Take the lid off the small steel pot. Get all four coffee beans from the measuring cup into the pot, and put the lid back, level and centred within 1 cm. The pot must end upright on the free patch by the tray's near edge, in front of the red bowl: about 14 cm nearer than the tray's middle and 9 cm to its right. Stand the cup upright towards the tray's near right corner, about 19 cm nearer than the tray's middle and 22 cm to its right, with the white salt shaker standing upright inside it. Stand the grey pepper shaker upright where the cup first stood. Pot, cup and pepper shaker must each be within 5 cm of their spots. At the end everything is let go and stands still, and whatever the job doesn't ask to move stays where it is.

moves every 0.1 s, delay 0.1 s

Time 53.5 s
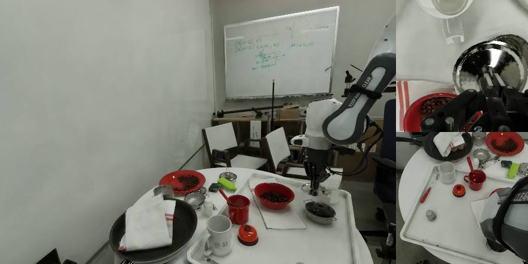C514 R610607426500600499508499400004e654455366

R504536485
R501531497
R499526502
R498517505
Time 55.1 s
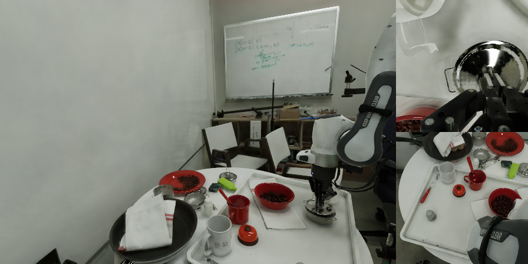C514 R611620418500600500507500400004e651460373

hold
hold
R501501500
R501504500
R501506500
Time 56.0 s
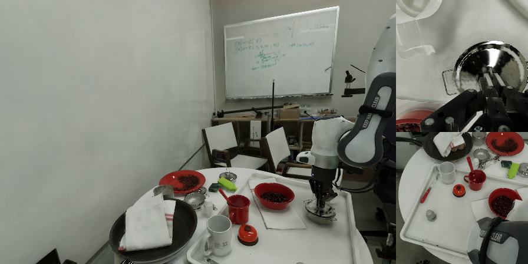C514 R612622417500600499507499400004e651461374

R500503502
R499502502
R499502502
R499502502
R498502501
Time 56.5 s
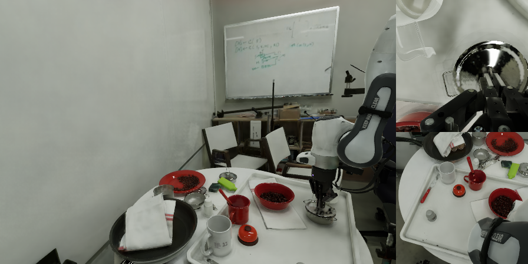C514 R612622417501600499507499400004e651461374

R499501500
hold
hold
hold
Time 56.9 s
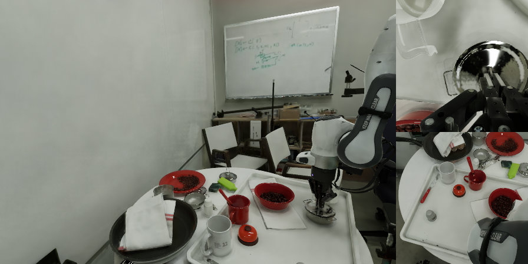C514 R612622418500600500507500400004e650462374

R500501499500501500520
R500501499500501500520
R500501499500500500518
R500500499500500500509
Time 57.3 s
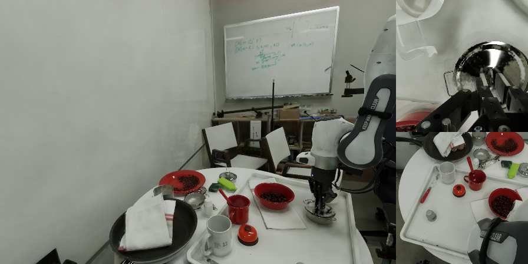C514 R612623418500600500506500400018e650462375

hold
hold
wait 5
R500491499500500500533
R501483499500500500533
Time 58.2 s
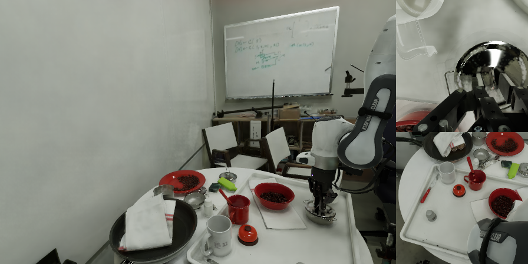C514 R611623418500600500506500400025e650462374

R500466498500501500530
R501450497500502499522
R492441482500506499514
R483438467500509498505
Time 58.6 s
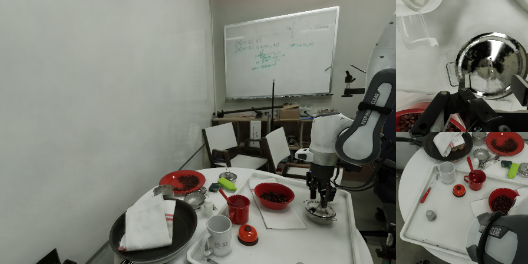C514 R609617418499600500504500400055e651459370

R470453446500512498500
R461468433500515498500
R457481427500517498500
R454487426500519498500
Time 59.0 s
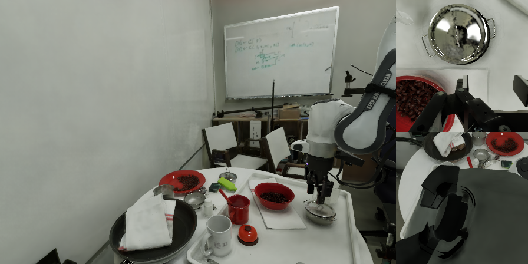C514 R597606403499600500492500400058e650451357

R453490429500520499500
R452490432500520499500
R451490434501520499505
R450490435501520499505
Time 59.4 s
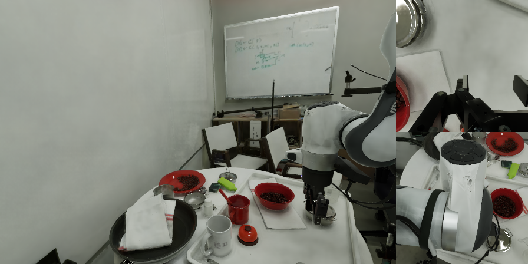C514 R581605380500600499474499403058e643449349

R451491439501518499506
R452493445501516499500
R461502458500513499500
R469513469500511498500
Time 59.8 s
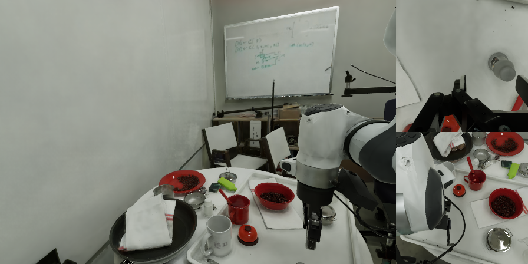C514 R567603359499600500457500410063e637450344

R481519484499507498500
R488522496499505498500
R492516503499503499500
R493509506
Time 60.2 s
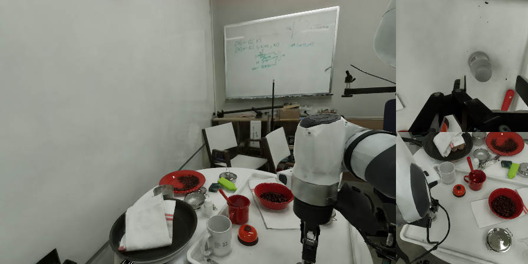C514 R562608352500600500451500413063e632452346

R493502505
R494499504
R494497504
R496497503
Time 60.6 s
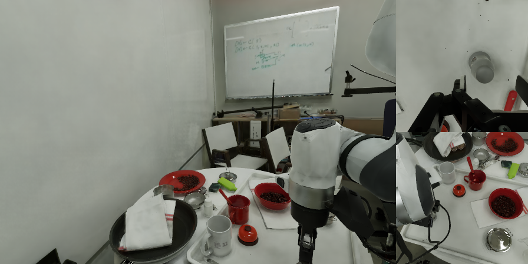C514 R561610352500600499450500413063e630454348

R498498502
hold
hold
hold
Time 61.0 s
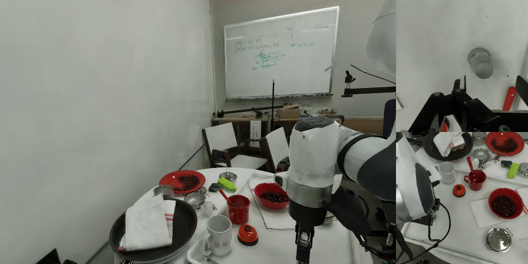C514 R560609353500600500450500414063e629454348

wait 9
R501506501
R501513501
R501524501
R499535499
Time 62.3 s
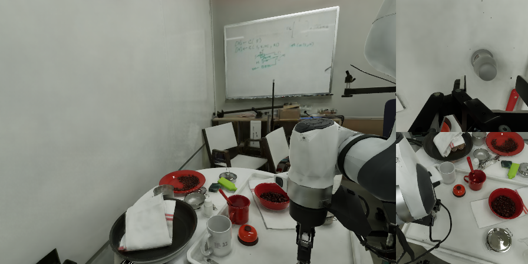C514 R561610354501600501450501413063e628455348

R496539497
R495541496
R493534496
R493527496
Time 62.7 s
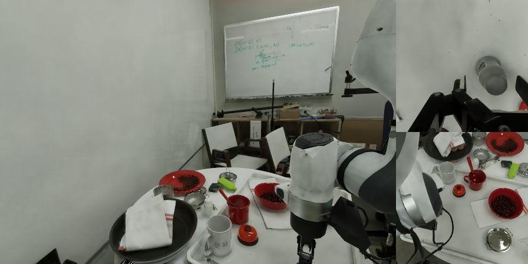C514 R563619354502600501450502413063e622459351

R492518496
R493511497
R494506497
R495504497
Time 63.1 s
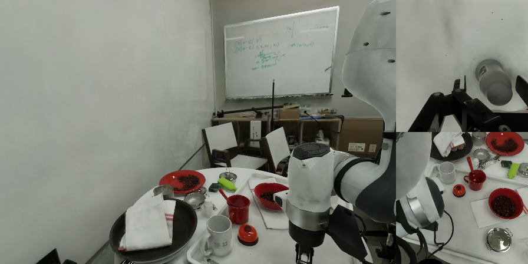C514 R562624354502600501450502413063e618463352

R496503497
R496504497
R497504497
R498503497
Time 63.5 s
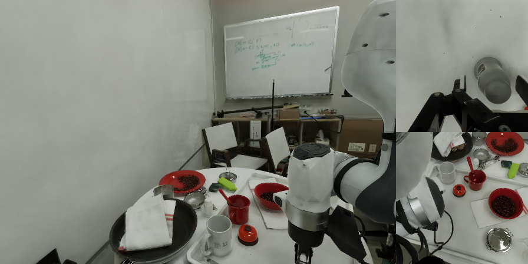C514 R561624354501600500450501413063e618463352

R499502498
hold
hold
hold
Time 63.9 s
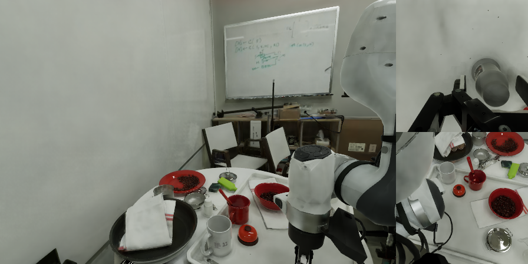C514 R561625353500600500450500413063e617464353

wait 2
R500499500500500500460
R500499500500500500460
R500499500500500500460
R501499500500500500460
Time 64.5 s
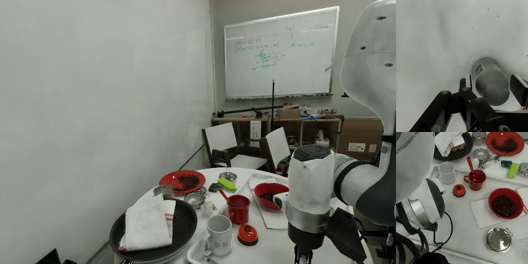C514 R561625353500600500450500413046e617464353

R501499500500500500460
R501500500500500500464
R501500500500500499464
R501500500500500500464
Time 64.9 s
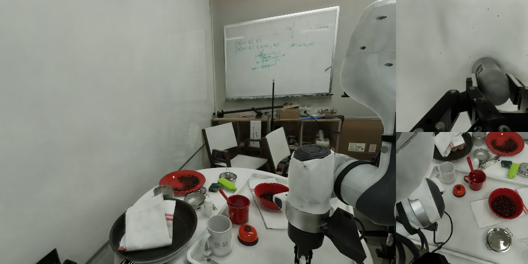C514 R561625353500600500450500413036e617464353

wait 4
R501492500
R502483501
R510471508
R519461515
R540465532
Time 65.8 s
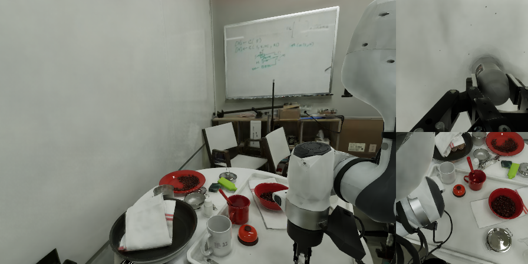C514 R560622354499600499449499414036e620462353

R557473545
R571484553
R575490555
R570495552
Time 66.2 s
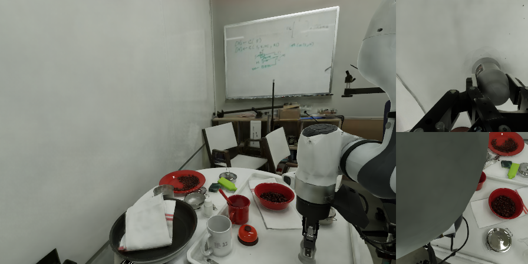C514 R574616368500600500449500414036e631456355

R565498550
R547509536
R532518523
R515521509
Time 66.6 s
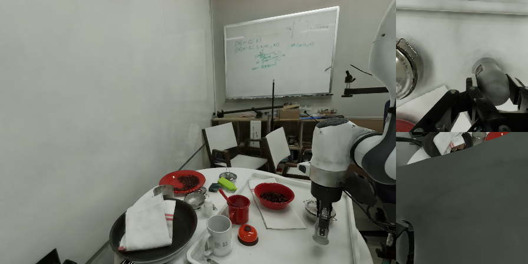C514 R593617384501600500448501415036e639455360

R504523500
R497520497
R494516499
R494510502
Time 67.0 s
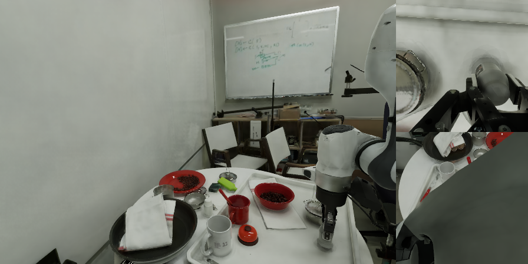C514 R596623384500600500450500414036e637458363

R495506503
R496503504
R497502503
R497501502
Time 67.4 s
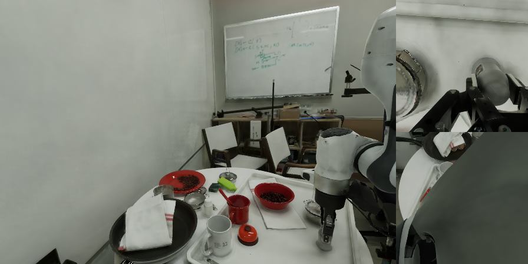C514 R596625384501600499450500413036e634460364

R497501502
R497501502
R498502501
R498501500
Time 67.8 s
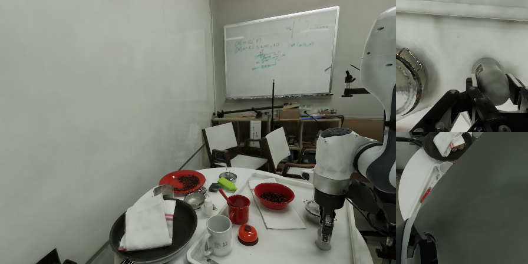C514 R595625385500600500450500413036e634460365

R499501500
hold
R500500500500500499520
R500500500500500499520
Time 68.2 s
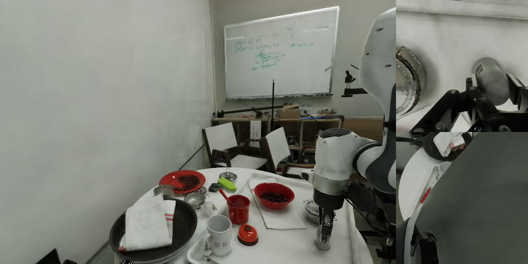C514 R595625385500600500450500413036e634460365

R500500500500500499520
R501500500500500499513
R502500500500500499505
hold
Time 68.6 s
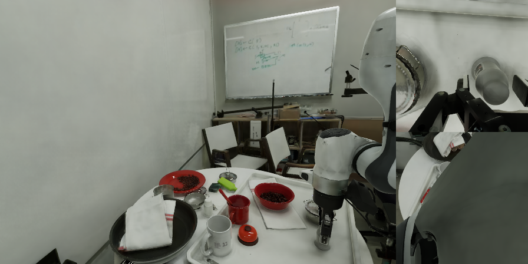C514 R595625385500600500450500413056e634460365

hold
hold
hold
hold
hold
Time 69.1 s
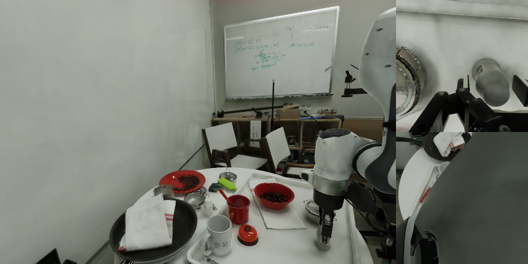C514 R595625385500600500450500413056e634460365

hold
R500491500500500500506
R500483500500500500506
R498467501
R498453502
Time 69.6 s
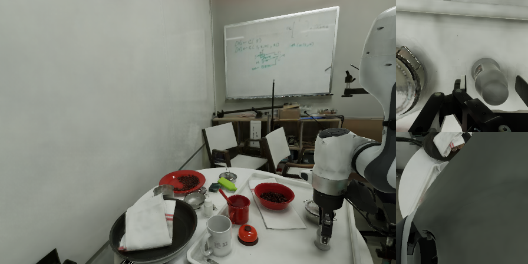C514 R594624385501600499450500414062e635459364

R487442510501502501500
R479436516501504501500
R462445524501507500500
R447455531501509500500
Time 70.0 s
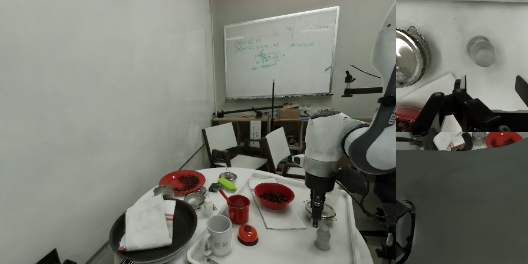C514 R587610388500600499445500416062e643453358

R435466536501511500500
R428474538499513501500
R423479538498515502500
R421483538497515502500
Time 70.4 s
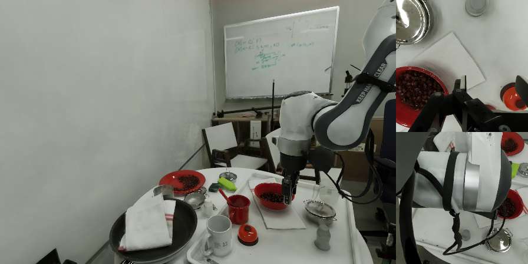C514 R570597399501600504437503422062e642452354

R420487539496516502500
R419489541496516501500
R418492542496516501495
R417495544497515501495
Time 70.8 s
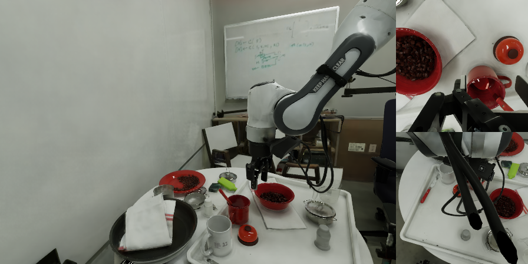C514 R550590408500600504427503431062e635457360

R416500545497514501500
R415504546497513501500
R416514547497510501500
R418522547497507501500
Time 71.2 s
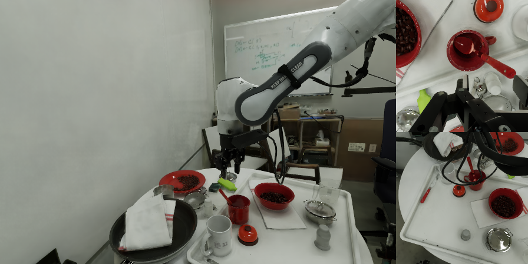C514 R524585420500600503417502444057e622471368

R440524537498505501500
R456540531499503502500
R471553526
R483558520
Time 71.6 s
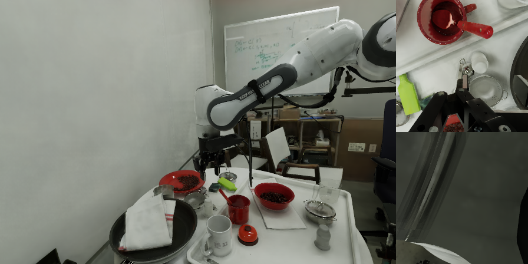C514 R507592427500600502415501447057e609490372

R490559515
R492546512
R493533511
R494519511
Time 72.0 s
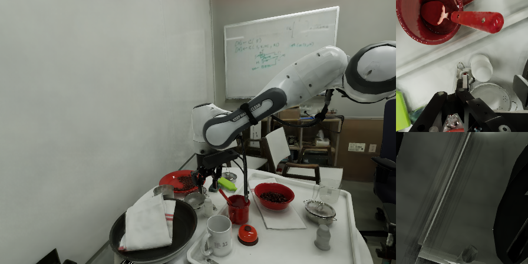C514 R506606429501600501414502448057e605501374

R495509511
R496505510
R497504509
R498505508
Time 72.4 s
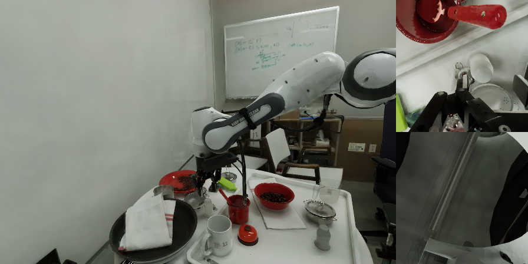C514 R505609430501600501414501449057e604505374

R498506507
R498506507
R498505505
R499503503
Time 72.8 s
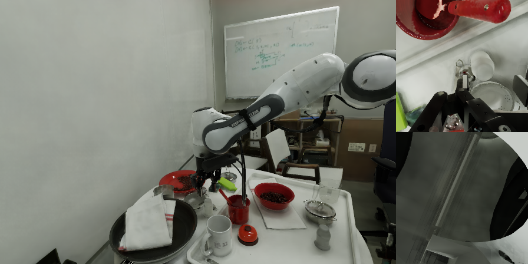C514 R504610431500600502414501449057e604506375

hold
hold
hold
hold
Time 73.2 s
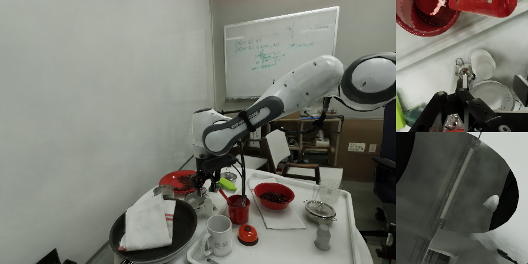C514 R504611432499600502415500448057e604507375

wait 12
R501505499
R502511499498500499500
R502520499
R502529499
R501532500
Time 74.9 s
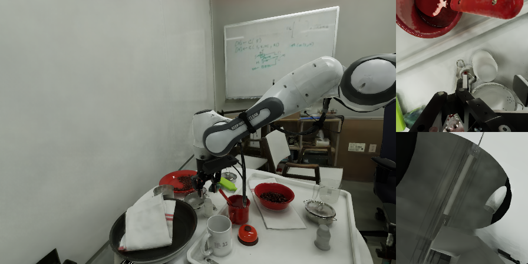C514 R505613432500600501415501448057e604508375

R498532502
R495525505
R494519506
R493512506
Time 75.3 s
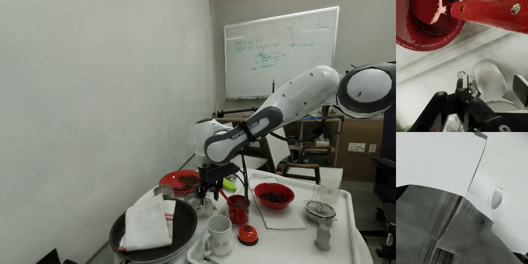C514 R507621430501600499415501448057e603512376

R493507506
R493504505
R493503505
R494503504
